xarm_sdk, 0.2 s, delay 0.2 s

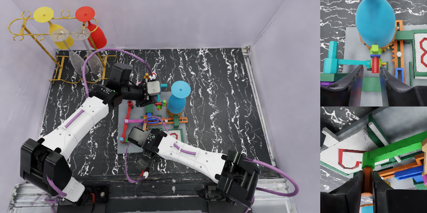R 213 -22 70, 10 -4 -99, 51 86 1, 15. L 371 0 182, 11 -86 -49, -99 -7 -11, 26. Camera 73 -3 839, 37 -2 -93, -2 -100 1
right.set_servo_cartesian([213.3, -21.7, 70.1, 179.2, 6.1, 149.1])
right.set_gripper_position(138)
left.set_servo_cartesian([370.8, 0.4, 181.6, -167.1, -59.7, -97.4])
left.set_gripper_position(241)

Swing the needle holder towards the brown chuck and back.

right.set_servo_cartesian([205.5, -35.4, 70.2, 179.8, 6.6, 148.9])
right.set_gripper_position(0)
left.set_servo_cartesian([370.6, 0.4, 181.5, -167.2, -59.7, -97.4])
left.set_gripper_position(240)
